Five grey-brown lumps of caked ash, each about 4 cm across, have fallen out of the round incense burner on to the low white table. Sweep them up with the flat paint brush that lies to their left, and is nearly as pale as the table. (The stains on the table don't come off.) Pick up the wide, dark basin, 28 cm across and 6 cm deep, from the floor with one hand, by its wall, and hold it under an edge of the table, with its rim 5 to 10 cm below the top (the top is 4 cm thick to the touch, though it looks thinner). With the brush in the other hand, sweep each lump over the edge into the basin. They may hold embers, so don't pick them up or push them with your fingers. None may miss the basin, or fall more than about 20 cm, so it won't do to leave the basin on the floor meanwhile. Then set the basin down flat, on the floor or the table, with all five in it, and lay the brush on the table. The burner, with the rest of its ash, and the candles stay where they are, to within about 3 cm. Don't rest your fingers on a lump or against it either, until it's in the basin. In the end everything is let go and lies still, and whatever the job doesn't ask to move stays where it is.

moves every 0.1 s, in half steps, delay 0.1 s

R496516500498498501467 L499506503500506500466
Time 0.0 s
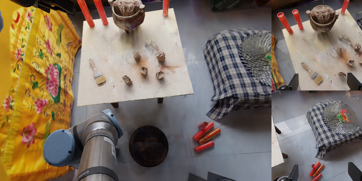C566 R609584296513588547596502471088 L438583351514588545595501468087

R488530499497496504467 L497514504500512500466
R477566498494492507467 L493530508499526503466
R466596498493488508490 L488544512499538503490
R452638496488482512477 L484562518498554505479
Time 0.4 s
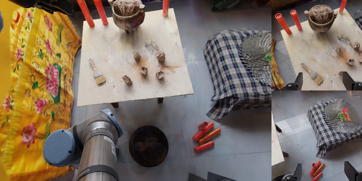C566 R608587296512588546596502472077 L438584351515588545594502465074

R442670494485478516492 L482576522498566505493
R433694494484474518500 L479588525499576507500
R428708492483472519500 L477594526499582507500
R425716491481472520500 L475598527499584507500
